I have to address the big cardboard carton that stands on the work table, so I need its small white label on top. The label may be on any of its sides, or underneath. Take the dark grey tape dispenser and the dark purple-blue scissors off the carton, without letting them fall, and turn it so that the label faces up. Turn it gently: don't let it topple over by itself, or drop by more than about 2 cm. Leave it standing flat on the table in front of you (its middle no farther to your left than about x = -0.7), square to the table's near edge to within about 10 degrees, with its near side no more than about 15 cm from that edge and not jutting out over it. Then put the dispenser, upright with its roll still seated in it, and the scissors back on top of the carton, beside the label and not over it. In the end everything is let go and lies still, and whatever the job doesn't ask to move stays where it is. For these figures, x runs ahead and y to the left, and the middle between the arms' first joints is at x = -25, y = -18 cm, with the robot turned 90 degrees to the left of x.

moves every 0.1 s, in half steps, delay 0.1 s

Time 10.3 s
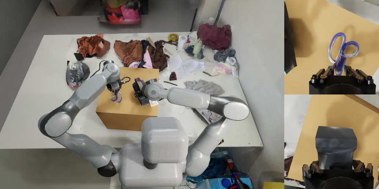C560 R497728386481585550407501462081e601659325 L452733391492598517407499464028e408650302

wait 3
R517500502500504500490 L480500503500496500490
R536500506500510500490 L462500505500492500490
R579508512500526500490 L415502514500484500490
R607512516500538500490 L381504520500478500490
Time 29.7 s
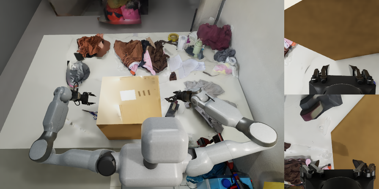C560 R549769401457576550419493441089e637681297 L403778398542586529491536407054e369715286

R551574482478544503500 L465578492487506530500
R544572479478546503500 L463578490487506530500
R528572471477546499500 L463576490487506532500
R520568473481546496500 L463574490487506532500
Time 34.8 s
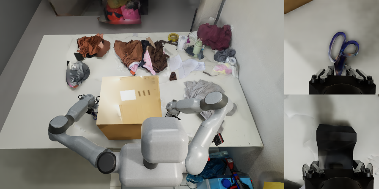C560 R566832397519593532412502547081e606690346 L379837394482598505466498406027e378715316

R495440512 L501444506
R491436521 L502446508
R490446519 L502456508
R487466515 L501476506
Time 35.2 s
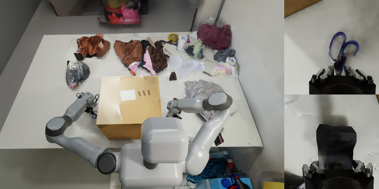C560 R567825396520593531412503547081e608686343 L380829394482598504466498406027e377713313

R489480515 L499488506
R489486515 L501494504
R491488512 L499494504
R491488514 L499494504
R491486514 L499496502
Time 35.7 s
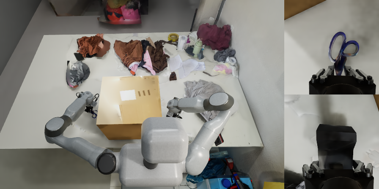C560 R567823396519593531412502547081e608685342 L380827394483598505466498406027e376712312

R493490512
R496494507
R499498504
R499498504
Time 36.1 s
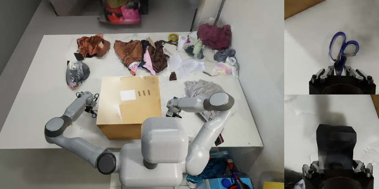C560 R566821398519593533412501547081e608684341 L380826394483598505466499406027e376712312

hold
hold
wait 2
R498482499 L498480500500502500490
R498464499500496500490 L494462501500504500490
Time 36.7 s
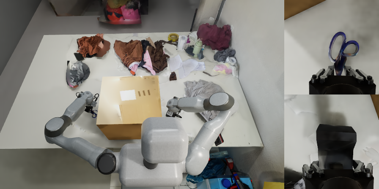C560 R566821398519593533412501547081e608683341 L379826394482598505465498406027e376712312

R493426497500492500490 L480424509500508500490
R491396496500492500490 L467394510500510500490
R485374499502492501490 L469372516504512499490
R482368500504492501490 L476366512502514500490
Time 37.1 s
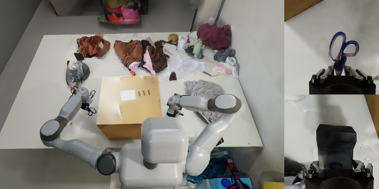C560 R564806396518593532409502542081e611676333 L375809395483598505459497409027e374709307

R479368499504494501490e529462433 L496364507502516500490
R477368497502494501490e527470440 L510362508504516499490
R473370498503494503490 L521364503502518500490
R474368502504496501490 L529366501502518500490e507450486
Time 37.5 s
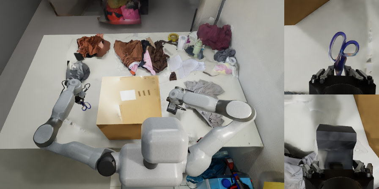C560 R560781395516593533407503537081e615667321 L374782395483598507449497414027e373703300

R477366506504496501490 L533366498502520500490e517416486
R477366507504494501490 L528366495502520501490
R479366507504494501490 L533370490502518501490
R477366506504492501490 L542374486500520502490e549380474
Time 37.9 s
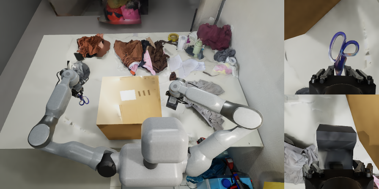C560 R556756394514593534406502534081e615660312 L381755394486598510437499422027e377688297

R461372501502490501490 L559386480500524502490e553390471
R446378496502486501490e454448464 L574400474500526502490
R420402490504482501490e437440468 L599430468500528500490
R406420483504480499490 L615448467500528502490e541440472
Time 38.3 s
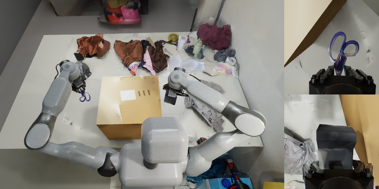C560 R547732392510593535403501525081e609653306 L396733390488598513424499435027e386668292

R391450474501476498490 L625470464499528502490e543442475
R383464474502476500490 L629480463500528502490
R384474472502478500490e427464495 L623490465500526500490
R391478472500478500490e429468494 L620490470500524500490e549452490
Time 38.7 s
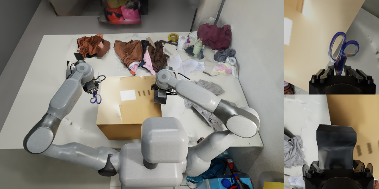C560 R525722386504593537400501509081e597645304 L421726383490598515413498451027e394658288

R419504478501484498490 L597516477498518500490e546456495
R440528488502488500490 L570538481499512502490
R471548490500494498490 L538554487498506500490
R491550496 L519554492
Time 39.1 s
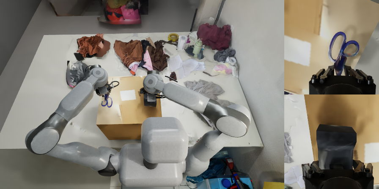C560 R509724382500592539400501498081e588641305 L438729379491598517408498461027e400652288

R500536500 L505542497
R502524501 L503530497e507496503
R505518503 L501518498e510492498
R505518505e508510517 L500510498
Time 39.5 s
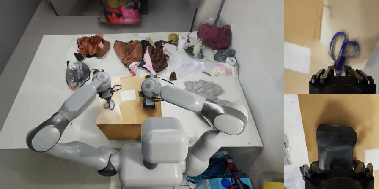C560 R508730381500592539400501497081e586641307 L440736379492598516408498461027e400653289

R505512503498500500514e508508515 L500504500500502500528
R502506501498500500510 L500502500500502500528
R502502501498500500508 L500502500500500500524
R503508497 L502502500500500498507
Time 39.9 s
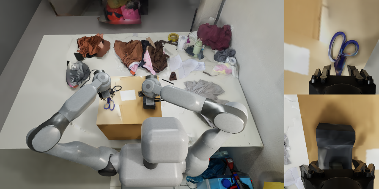C560 R508731382500592539400501497088e587642308 L440737378491598516408498462050e400652289

R505510497
R505512495
R505510497
R503508497
